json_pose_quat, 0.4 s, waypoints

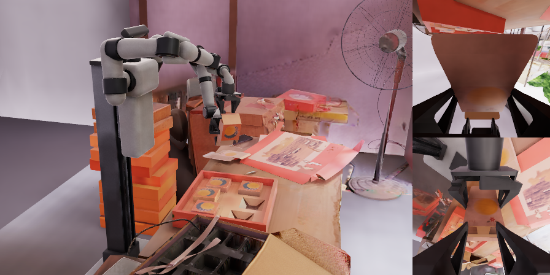R 366 121 257, 3 -11 -99, 79 61 -5, 48. L 371 114 179, 61 -79 -8, 79 62 -4, 80. Camera 906 -1661 824, -32 88 -34, 94 34 0
{"right": {"position": [0.366, 0.121, 0.257], "rotation": [0.036, 0.437, 0.897, -0.045], "gripper": 0.048}, "left": {"position": [0.371, 0.114, 0.179], "rotation": [0.602, 0.309, 0.668, -0.311], "gripper": 0.080}}

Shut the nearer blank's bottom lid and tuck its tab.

{"right": {"position": [0.374, 0.111, 0.252], "rotation": [0.037, 0.443, 0.895, -0.042]}, "left": {"gripper": 0.077}}
